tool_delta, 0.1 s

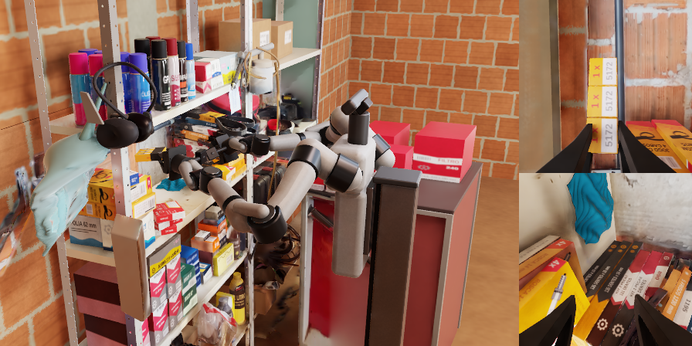R -176 683 2051, -65 56 52, -45 -83 33, 47. L -309 567 1703, -69 1 72, 1 100 -1, 19. Base. Camera 825, 0 34 94, 100 0 0

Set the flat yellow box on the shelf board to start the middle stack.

R492477472474493502507 L500500500500500500488 B500500500
